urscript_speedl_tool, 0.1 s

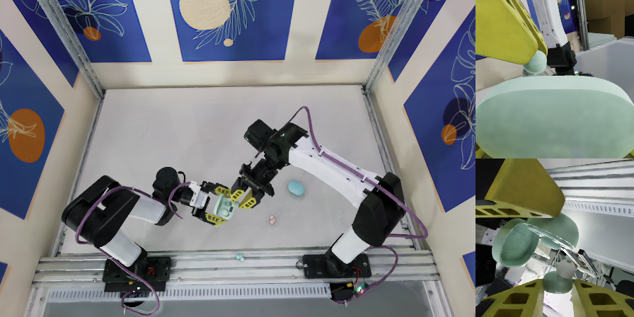R -8 738 306, -61 62 -49, 79 46 -41, 20. L -37 793 309, 94 1 -33, -33 21 -92, 58. Camera 961, -1 86 52, 100 1 0

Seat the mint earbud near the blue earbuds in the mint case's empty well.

speedl(in_tool([0.017, -0.003, 0.010, 0.00, 0.00, 0.00]), a=5) # right
rq_move(213) # right
speedl(in_tool([0.000, 0.000, 0.000, 0.00, 0.00, 0.00]), a=5) # left
rq_move(206) # left
